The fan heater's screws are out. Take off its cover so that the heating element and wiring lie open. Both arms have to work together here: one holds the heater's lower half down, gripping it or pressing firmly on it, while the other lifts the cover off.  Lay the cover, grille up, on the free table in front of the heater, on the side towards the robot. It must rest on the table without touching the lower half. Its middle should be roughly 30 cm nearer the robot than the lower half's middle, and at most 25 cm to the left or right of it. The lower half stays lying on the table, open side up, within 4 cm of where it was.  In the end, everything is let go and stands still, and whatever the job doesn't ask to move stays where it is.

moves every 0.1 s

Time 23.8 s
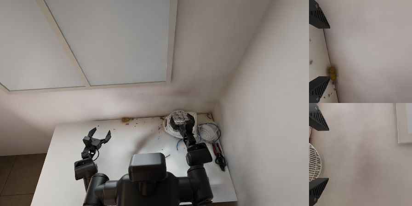C555 R534747397479528594598502522108e555774270 L392780388519525595598501480108e410774248

R504506492499499500479 L515501502496501499500
R508512485499497499479 L530502503492501499500
R511516481498497499482e524492466 L537498505492502499500e487497502
R511518480497497499471e527489465 L538497505493502498493e483497505
R514518480498498498477 L538500504492503499493
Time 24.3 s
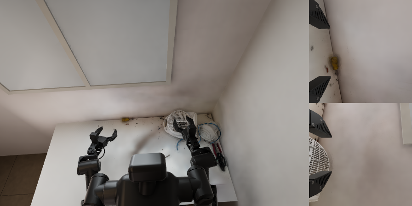C555 R536752391474529592596502526083e561772260 L404781390521536591598496479107e406774249

R512517480498498498483 L539500504492503498494
R511519480497497498473 L537497505492502498493
R511517480497497498478e525478466 L538498505492502498500
R511518480497497499483e528475466 L538496506493502498500e499503527
R512520480497497498472 L538497506492502498495e501503530
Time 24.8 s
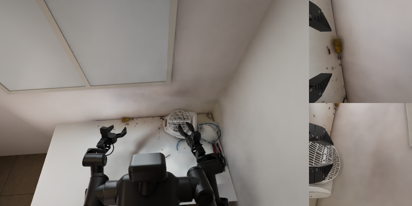C555 R542759380469532590595501532044e571762242 L425783392526550583597488478098e408776262

R512520480497497498477 L537498505492502499500
R511519480497498498483 L538496506493503498500
R511520482497498499477e516472474 L538497505492503498495
R510521482497497499481e519471477 L537498506492502499500
R512523483497497498487 L538498506492502498500
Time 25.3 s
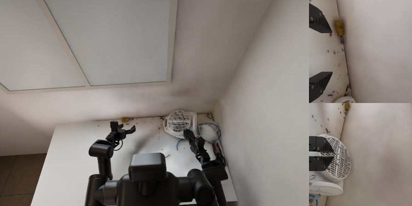C555 R546766373466535587593500536009e577751231 L441784393529561574596483477093e416777277

R510523485497498499490 L538499506492502498495
R510524487497500499494 L532502506490501499500e488489535
R509523489497500499500e507484490 L534502506490501498500e497489537
R507525490497500500500e510486493 L538502506489501498495e507489536
R507527492497501499500 L537503507490502498500
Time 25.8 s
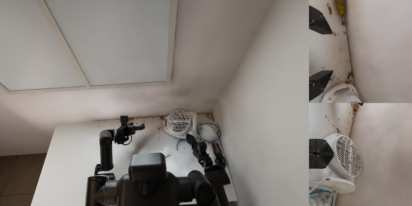C555 R550776367465538585592500538000e579744225 L459784395533570563594475478088e414773293

R506528492497501499500 L536502506491502498500
R505526493497500499500 L537501505491502498495
R506527493 L537502504491502499500e508488525
R506525494498501500500 L537502504491502499500e500487523
R505524495498503500500e502498499 L535504504491502499495
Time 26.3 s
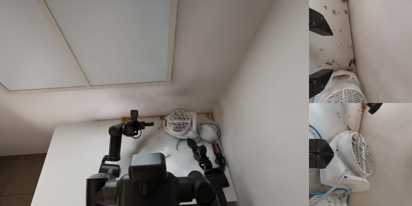C555 R554788364467542584593499537000e578743224 L477784398537578551593469480082e422768305

R504522496498505500500e501498499 L536502504491502499500
R503521495498505500500 L533501503492502499500e504485522
R501514496499504500500 L522500503495502499500e492488516
R501510498499504500500 L515502502496501500500
R501508499500505500500e501499500 L517502502495501499500
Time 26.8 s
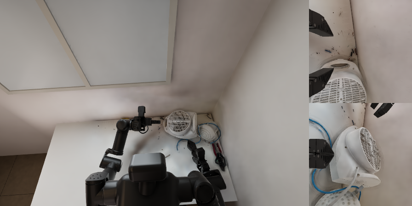C555 R556796363475544586596499528000e577744223 L492785400541583539591464481079e424762314

R501508499500505501500e503499501 L518501501496501499500e497489513
R498508497499503501500 L513500502497500500500e490489512
R499507498 L509501501498501501500
R500505499500502500500 L509501501498501500500
R501504499500503500500 L508501501498500499500
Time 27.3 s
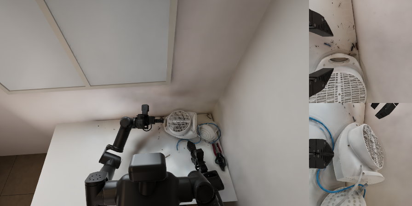C555 R556799363479544588597500523000e577744223 L498786400542584535591462482079e424758319

R500504500e505498502 L509500501498500499500e489490510
R500504500500502500500e508498503 L508500501498501500500e486488512
R500504499 L504501502499501502500
R499504498 L504500500
R500502499 Le496497502
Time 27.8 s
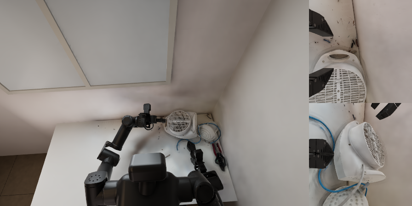C555 R556800363481544588598500521000e578744223 L501786400542585532591461483079e421755322

Le495497502
hold
hold
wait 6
R500502502
R500503505
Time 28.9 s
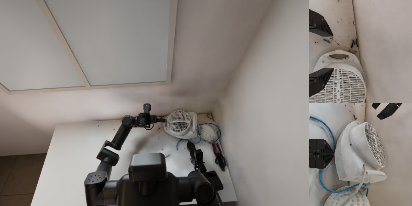C555 R556801363481544588598500521000e578744224 L501786401542585532591462483079e420754322

R500502506
R501502507
R501504507
R500503506
R499503506
